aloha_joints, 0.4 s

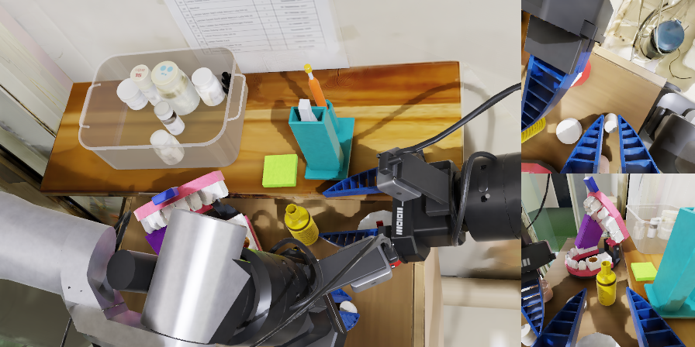R joints -52 -52 49 -67 33 -65 -9, 426 -48 38, 0 96 -26, 100 0 0, 50. L joints -102 41 -89 -115 -104 -58 -132, 323 -63 1, 20 -30 -93, -87 -49 -2, 18. Camera 151 -195 717, 42 31 -85, 14 -95 -28
[-1.777, 0.715, -1.551, -2.008, -1.816, -1.005, -2.311, 0.18, -0.906, -0.915, 0.864, -1.173, 0.576, -1.134, -0.159, 0.49]

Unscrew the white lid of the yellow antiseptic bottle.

[-1.766, 0.684, -1.561, -1.976, -1.828, -0.991, -2.293, 0.00, -0.906, -0.915, 0.864, -1.174, 0.576, -1.134, -0.159, 0.49]
